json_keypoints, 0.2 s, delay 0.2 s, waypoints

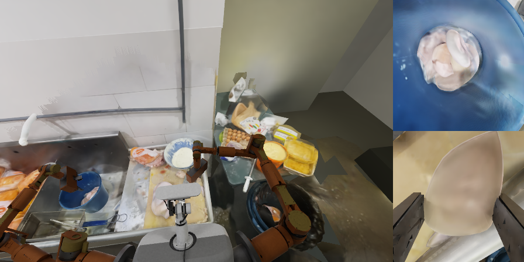R 411 -78 119, -6 2 -100, 66 -75 -6, 38. L 484 747 91, 8 -14 -99, -92 -40 -2, 84. Camera -60 -57 1151, 66 -4 -75, -10 -99 -3
{"right": {"points": [418.7, -80.5, 238.4, 392.0, -56.2, 120.3, 430.6, -99.6, 117.0]}, "left": {"points": [474.4, 763.9, 209.4, 436.4, 726.7, 89.9, 531.8, 768.0, 91.9]}}

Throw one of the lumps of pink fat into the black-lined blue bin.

{"right": {"points": [419.7, -83.5, 239.3, 393.8, -60.1, 121.3, 429.9, -100.8, 117.9]}, "left": {"points": [475.4, 764.0, 209.4, 436.3, 726.7, 90.3, 531.8, 767.9, 91.5]}}
